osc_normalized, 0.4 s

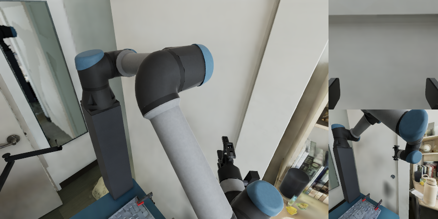R 273 -507 524, 70 69 18, 13 13 -98, 85. Camera -233 -721 996, 57 64 -52, 75 -67 0

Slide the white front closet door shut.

done
